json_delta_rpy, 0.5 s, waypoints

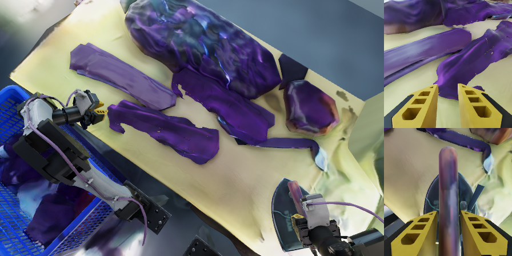R 288 -261 170, 37 23 -90, 73 -67 13, 30. L 194 484 83, 76 -31 -57, -37 -93 1, 26. Camera 150 46 888, 21 15 -96, 59 -81 0

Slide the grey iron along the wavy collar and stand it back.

{"right": {"position": {"x": -2.7, "y": 21.7, "z": -8.8}, "rotation": {"roll": 9.2, "pitch": 3.2, "yaw": 2.2}, "grip": 0.00}, "left": {"position": {"x": 0.2, "y": 0.6, "z": -2.2}}}
